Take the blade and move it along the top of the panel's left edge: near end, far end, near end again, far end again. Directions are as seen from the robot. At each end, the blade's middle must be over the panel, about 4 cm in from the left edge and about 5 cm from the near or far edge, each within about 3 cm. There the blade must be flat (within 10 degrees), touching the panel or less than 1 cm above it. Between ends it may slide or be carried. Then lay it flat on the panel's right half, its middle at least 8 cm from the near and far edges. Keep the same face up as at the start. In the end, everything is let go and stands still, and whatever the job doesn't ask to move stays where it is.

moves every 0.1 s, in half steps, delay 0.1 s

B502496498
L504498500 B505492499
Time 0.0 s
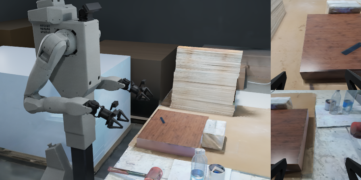C520 R487690630588533467465502406089e340682692 L530696743586538466463501407089e380682795 E500555

L504498500 B507487500
B509484500
B510483500
B510483500
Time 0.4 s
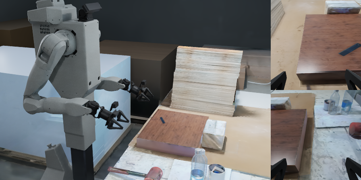C520 R487690627588533467465502406089e341682690 L531696740586538466463500407089e380682793 E500555

B510483500
B510483500
B510483500
B510483500
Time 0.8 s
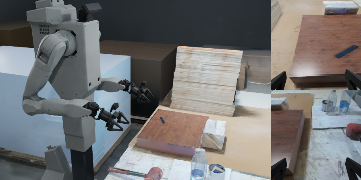C520 R488690622588533467465502406089e341682685 L531696735586538466463500407089e381682788 E500555

B510483500
B510483500
B510482500
B511482500
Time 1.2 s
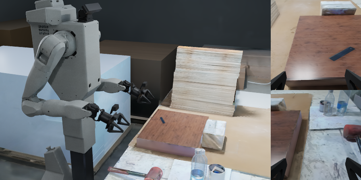C520 R488690617588533467465502406089e342682680 L532696730586538466463500407089e382682783 E500555

B511482500
B511483500
B510483500
B510483500
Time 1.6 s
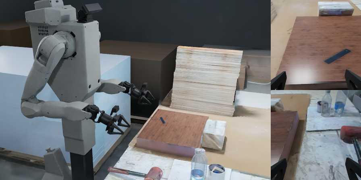C520 R489690612588533467465502406089e342682675 L532696725586538466463500407089e382682778 E500555

B510483500
B510483500
B510483500
B510483500
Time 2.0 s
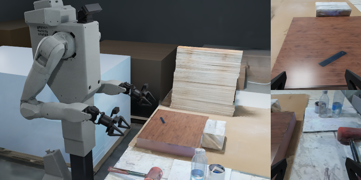C520 R490690607588533467465502406089e343682670 L533696720586538466463500407089e383682773 E500555

B510483500
B511482500
B511482500
B511482500
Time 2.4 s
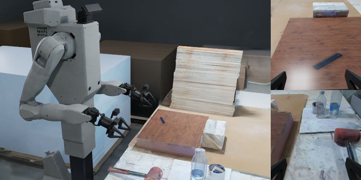C520 R490690602588533467465502406089e343682665 L533696715586538466463500407089e383682768 E500555

B510483500
B510483500
B510483500
B510483500
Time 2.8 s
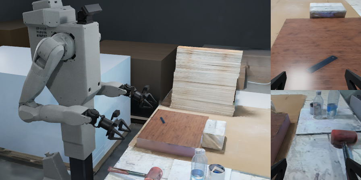C520 R491690597588533467465502406089e344682660 L534696710586538466463500407089e384682763 E500555

B510483500
B510483500
B510483500
B510483500
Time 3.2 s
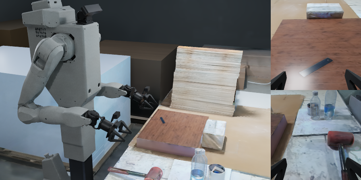C520 R491690592588533467465502406089e345682655 L534696705586538466463500407089e384682758 E500555

B511482500
B511482500
B511482500
B510483500
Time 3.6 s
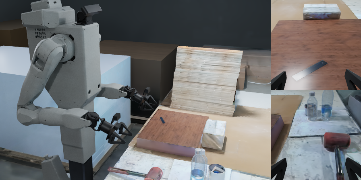C520 R492690587588533467465502406089e345682650 L535696700586538466463500407089e385682753 E500555

B510483500
B510483500
B510483500
B510483500
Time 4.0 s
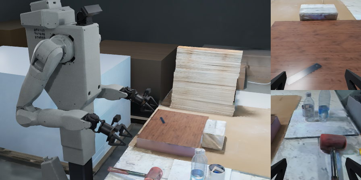C520 R492690582588533467465502406089e346682645 L536696695586538466463500407089e386682748 E500555

B510483500
B510483500
B510483500
B511483500
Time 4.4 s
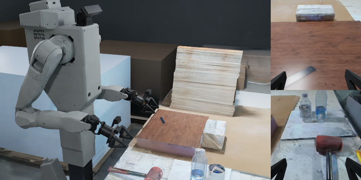C520 R493690577588533467465502406089e346682640 L536696691586538466463500407089e386682743 E500555

B511483500
B511482500
B510482500
B510482500
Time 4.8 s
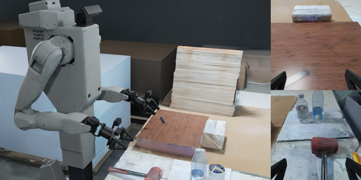C520 R494690572588533467465502406089e347682635 L537696686586538466463500407089e387682738 E500555

B510483500
B510483500
B510483500
B508487500
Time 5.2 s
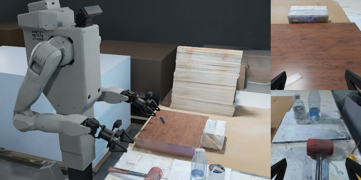C520 R494690568588533467465502406089e347682631 L537696681586538466463500407089e387682734 E500555

B506491500
B503495500
hold
hold
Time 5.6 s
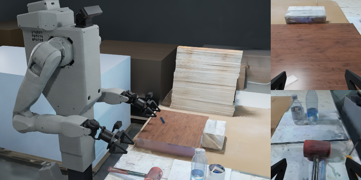C520 R494690565588533467465502406089e348682628 L538696678586538466463500407089e388682731 E500555

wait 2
L501498504503510501500
L505498507503520503500
L509496516506528504500
L513496523510530503500
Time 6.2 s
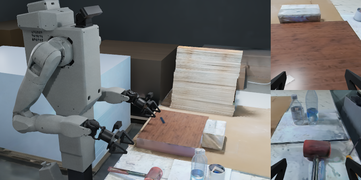C520 R494690565588533467465502406089e348682627 L537696678582540458455500411089e390681736 E500555

L512496519510534504494
L512496519510534504494
L515494522512532504494
L515494522513532506500
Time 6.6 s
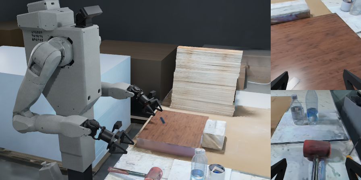C520 R494690565588533467465502406089e348682627 L539696681568546443435503424083e401679753 E500555

L515494522513532506495
L516494524513530506500
L516496524516530507495
L516496524516530509500
